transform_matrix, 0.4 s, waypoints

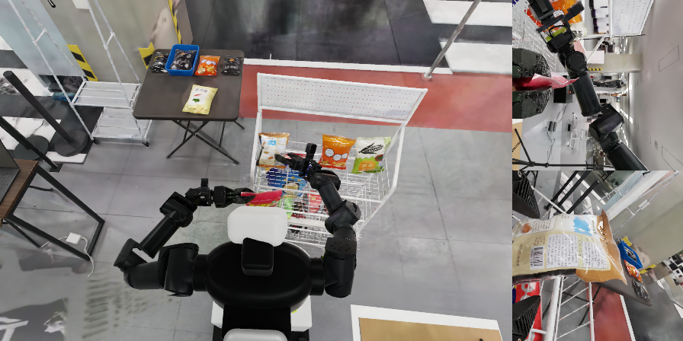R 708 -112 108, 71 61 -36, 38 -75 -53, 96. L 368 27 285, 6 -100 0, -100 -6 -3, 9. Camera -185 2 1409, 52 1 -86, 0 -100 -1
right matrix: 0.595 0.382 0.707 0.708 -0.240 -0.755 0.611 -0.112 0.767 -0.533 -0.357 0.108; gripper: 0.096
left matrix: -0.034 -0.998 0.059 0.368 -0.001 -0.059 -0.998 0.027 0.999 -0.034 0.001 0.285; gripper: 0.009

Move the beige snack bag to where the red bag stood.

right matrix: 0.591 0.389 0.706 0.712 -0.253 -0.743 0.620 -0.094 0.766 -0.545 -0.341 0.104; gripper: 0.091
left matrix: -0.027 -0.997 0.067 0.368 0.003 -0.067 -0.998 0.028 1.000 -0.027 0.004 0.284; gripper: 0.004
